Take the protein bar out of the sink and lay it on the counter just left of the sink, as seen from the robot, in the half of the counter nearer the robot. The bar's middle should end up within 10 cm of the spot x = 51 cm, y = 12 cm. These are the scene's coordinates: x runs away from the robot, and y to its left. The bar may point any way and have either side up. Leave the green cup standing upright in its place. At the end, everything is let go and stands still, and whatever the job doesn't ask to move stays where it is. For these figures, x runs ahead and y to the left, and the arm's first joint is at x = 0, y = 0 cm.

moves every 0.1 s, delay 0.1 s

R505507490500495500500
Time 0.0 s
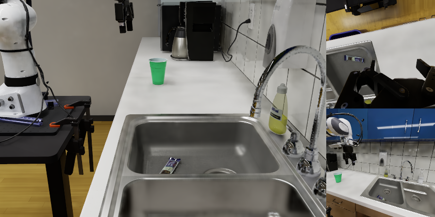C520 R471540563506600495518504598087e351446552

R511514480500491501500
R516522469500487501500
R520528461500484501500
R521530458499483501500
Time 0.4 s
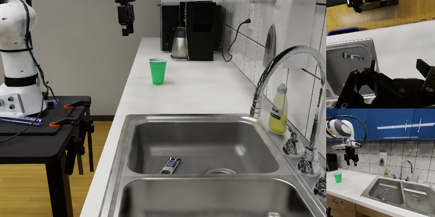C520 R474544558506600496508503600087e355445551

R515522468499487501500
R515522470499487500500
R517522469499485500500
R519524463499483500500
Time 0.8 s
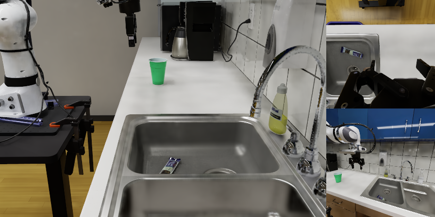C520 R478552549505600498494503600087e363444549

R515519470498487500500
R516520469498487501500
R519521468498486501500
R522524464499483500500
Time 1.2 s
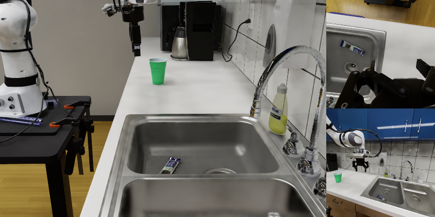C520 R482559540505600498479503598087e371443548

R518519470499488500500
R518521468499487501500
R520523468499486501500
R522526464499483500500
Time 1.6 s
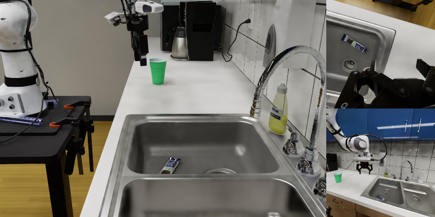C520 R486565533504600498468503595087e379443546

R518520472499488500500
R518523472500487501500
R520524472500486501500
R522528468500484500500
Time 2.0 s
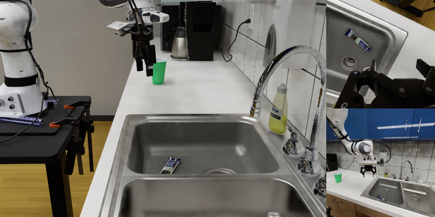C520 R490572524503600498455503589087e388444545

R518522474500488500500
R518525473501488500500
R520526473501487500500
R522530469501484500500
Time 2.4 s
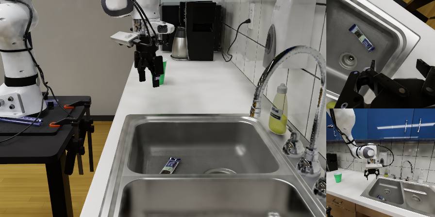C520 R494580516503600498442503582087e399447543

R518523475500488500500
R518526474500488500500
R519529474501487500500
R520533471501484500500
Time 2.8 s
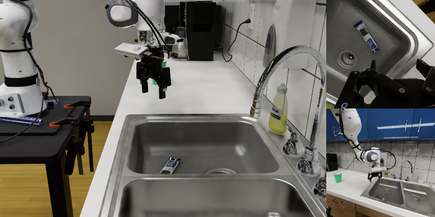C520 R497587510502600499434502575087e408451541

R517525477501488500500
R518529477501488500500
R519531479501486499500
R521536476501484499500
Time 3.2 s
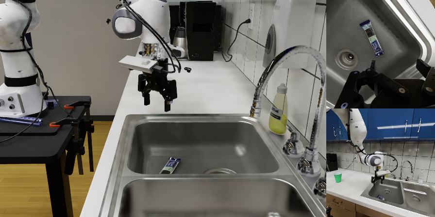C520 R501597502501600499423501564087e417457538

R517528482501488499500
R517531482501488499500
R517534482501487499500
R518539480501485499500
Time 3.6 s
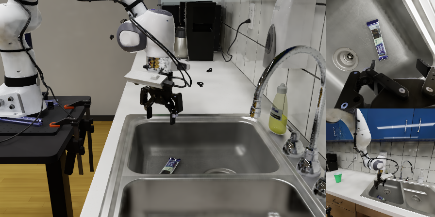C520 R503605497500600499416501555087e424462535

R515530484501489499500
R515534485501488499500
R514536487501487499500
R514537488501486499500
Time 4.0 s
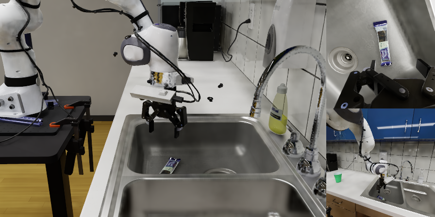C520 R505615493499600499410500544087e430469530

R512533488501488499500
R511529490501492499500
R510524492500495499500
R509520493
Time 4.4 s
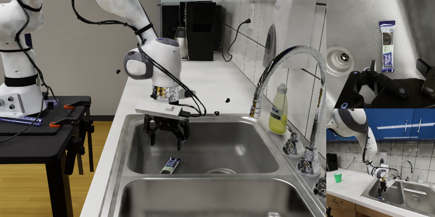C520 R507625491499600500407499536087e435475527

R508517495
R507514495
R506510495
R505509495
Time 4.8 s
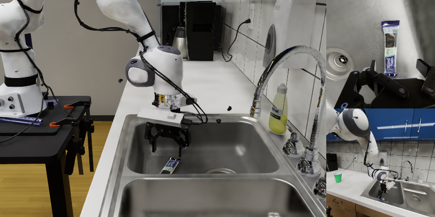C520 R508630490499600500407499536087e438480526

R505508496
R505509497
R504509497
R504506497
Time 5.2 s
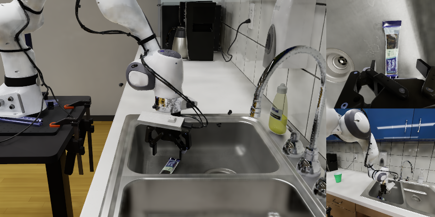C520 R508632490499600500407499536087e439481525

R504504497
R504501497
R504500497
R504500497
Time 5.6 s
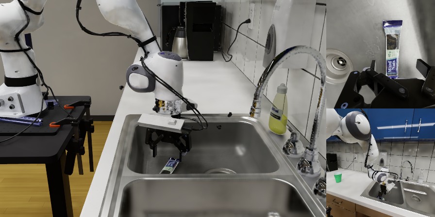C520 R508633490499600500407499536087e439482525

R503500497
R502500497
R501500498
hold
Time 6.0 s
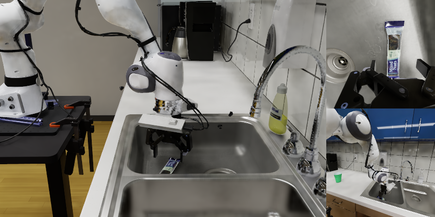C520 R509633489500600500406500534087e439482524

hold
hold
hold
hold
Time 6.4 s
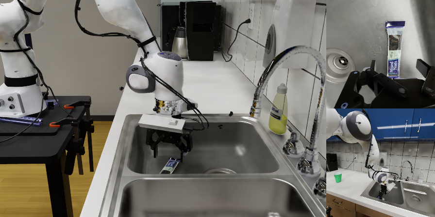C520 R509633489500600500406500534087e439482523

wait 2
R498506498
R496511497
R495515496
R496514496
R497512497
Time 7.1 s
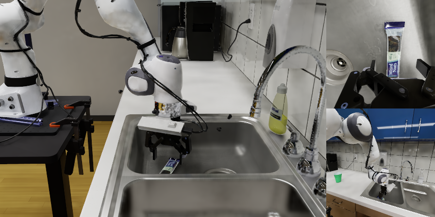C520 R508636489500600500406500534087e439484523

R499510497
R500509498
R501508499
R501507499
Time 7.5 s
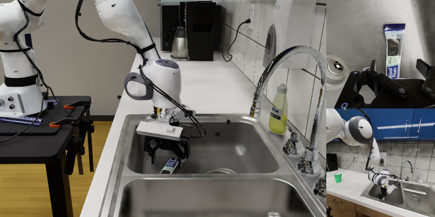C520 R507639488500600499406500534087e440486522

R501506499
R501504499501501500490
R501503499501501500490
R501501499501501500481
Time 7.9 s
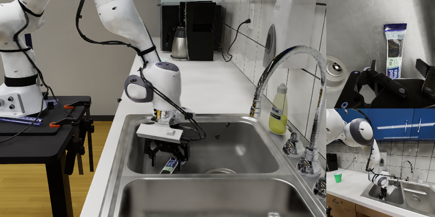C520 R507641488500600499406500534077e441487522

R500501500501500500490
R500500501500500500480
R500500501500500500489
R500500501500500500480
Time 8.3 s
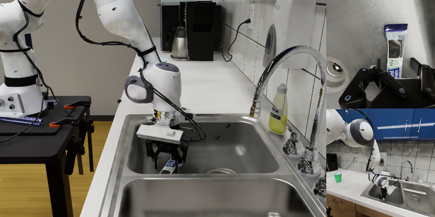C520 R507641488500600500406500535056e441488521

R500500500500500500489
R499500500500500500479
R499500500500500500488
R499500500500500500460
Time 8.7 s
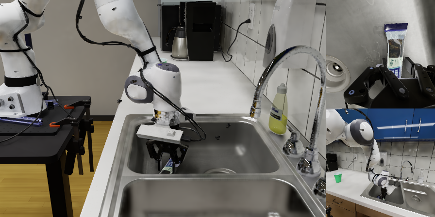C520 R507641488500600500406500535037e441488521

R499500500500500500464
R499500500500500500466
R499500500500500500473
R499500500500500500478
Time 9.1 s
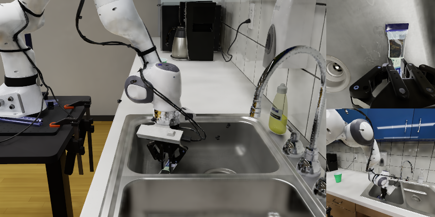C520 R507641488500600500406500535022e441487521

R499500500500500500478
R499500500500500500478
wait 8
R499490500
R499479500
R499460501
R499441503
R496423509
R493412514
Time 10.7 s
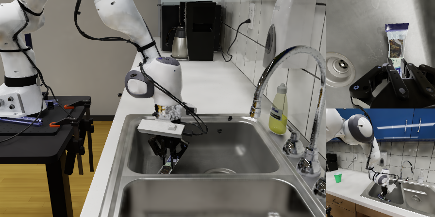C520 R509631487502600499406502533022e437481523

R490431514
R488433525501502502490
R487436535501502502490
R487438550501502502490
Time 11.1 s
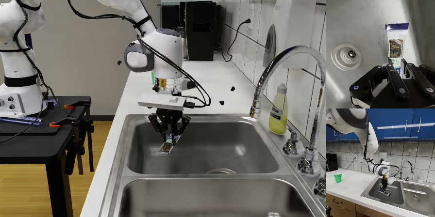C520 R509612491502600500406502533022e429469527

R488438561
R487448562
R486459559
R485468554
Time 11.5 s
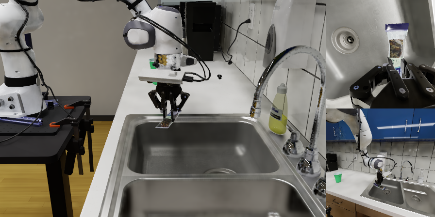C520 R509599507502600500406502533022e421460534

R486477538500503502490
R487481537500503502490
R489483539
R490483545
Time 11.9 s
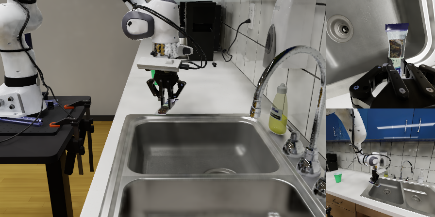C520 R507595520501600500406501533022e417456540

R491485538
R491486540
R491487541
R491488546
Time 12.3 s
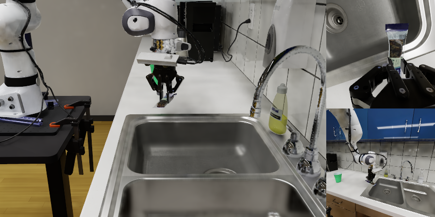C520 R506594531501600501406500533022e415454543

R492489537
R492490538
R493492539
R493494544
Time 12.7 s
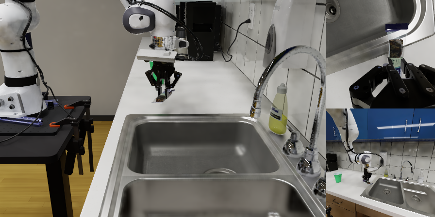C520 R504594542500600501406499533022e414454546

R494494536
R495496538
R496498539
R496500544
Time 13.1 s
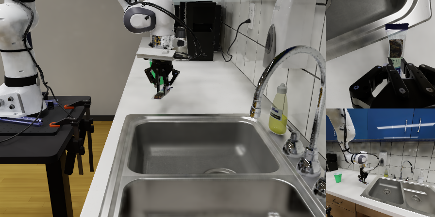C520 R503595556499600501406499533022e414453549

R497500535
R498505536
R499509536
R500513539
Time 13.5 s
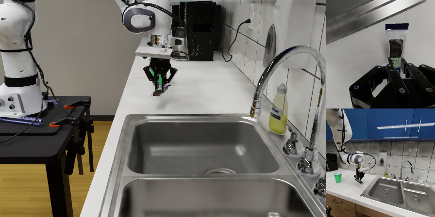C520 R501596565499600500406499533022e415454552

R500513534
R501515529
R503514523
R505514520
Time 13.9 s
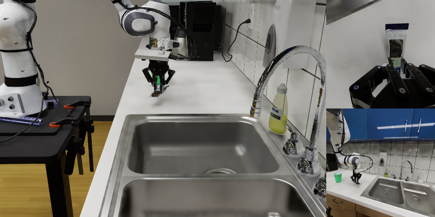C520 R500601574499600500406499533022e417456554

R506512518
R507508514
R508507511
R508506509
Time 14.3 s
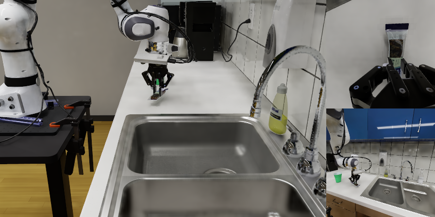C520 R499605578499600501406499533022e420457556

R508507508
R508508508
R508508508
R508508507
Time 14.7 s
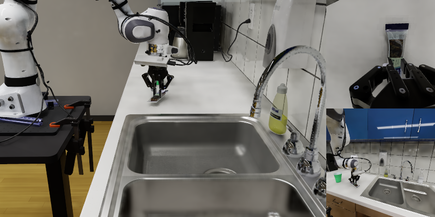C520 R499607579499600501406499533022e421459556

R508505506
R508502505
R508500504
R508499504
